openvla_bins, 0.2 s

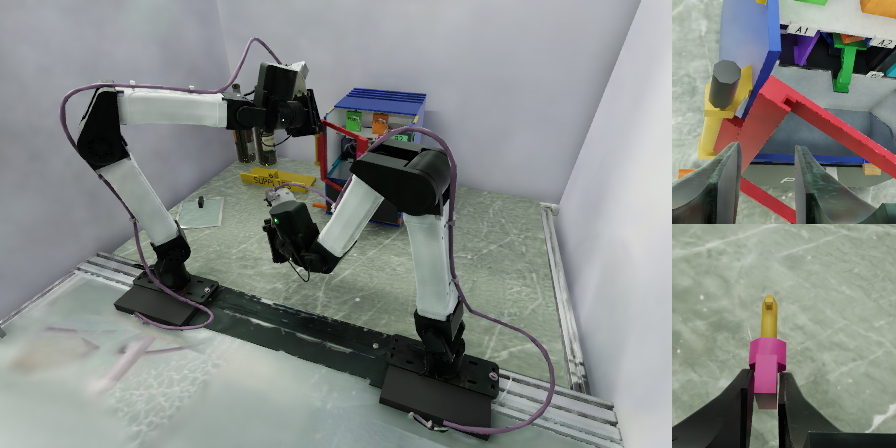R -145 51 887, -47 -21 86, 87 -28 41, 9. L -49 -244 919, 43 -30 85, 89 -2 -46, 24. Camera 627, 0 -82 -58

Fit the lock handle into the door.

145 111 126 130 141 137 0 131 131 127 118 140 116 69
